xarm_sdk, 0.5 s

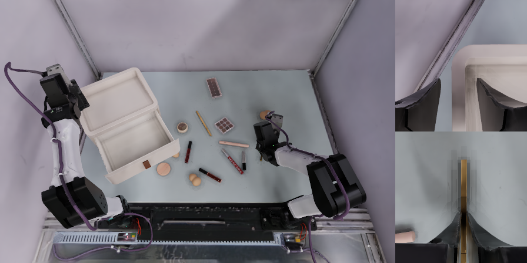R 315 -257 29, 70 -25 -67, -31 -95 2, 6. L 354 475 271, 74 43 -51, 50 -86 0, 44. Camera -175 7 949, 51 3 -86, 1 -100 -2
right.set_servo_cartesian([315.0, -257.4, 29.2, 177.9, -47.8, -16.8])
right.set_gripper_position(62)
left.set_servo_cartesian([354.5, 475.3, 270.7, 179.5, -59.3, 30.6])
left.set_gripper_position(443)

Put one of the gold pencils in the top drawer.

right.set_servo_cartesian([323.7, -190.4, 113.5, 173.4, -53.6, 6.7])
right.set_gripper_position(0)
left.set_servo_cartesian([354.3, 475.2, 270.5, 179.6, -59.3, 30.6])
left.set_gripper_position(442)
